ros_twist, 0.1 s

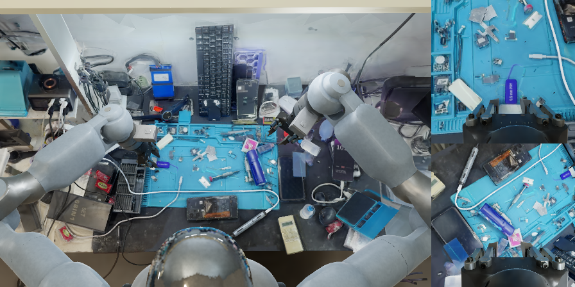R 467 -205 198, 2 28 -96, 58 78 24, 38. L 461 166 22, -3 -26 -97, -99 11 0, 37. Camera 14 -15 1269, 38 -1 -93, -1 -100 1

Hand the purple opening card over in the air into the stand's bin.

right_twist: {linear: {x: 0.000, y: 0.000, z: 0.000}, angular: {x: 0.00, y: 0.00, z: 0.00}}
right_gripper: {position: 0.037}
left_twist: {linear: {x: -0.002, y: -0.001, z: -0.012}, angular: {x: 0.00, y: 0.00, z: 0.00}}
left_gripper: {position: 0.035}
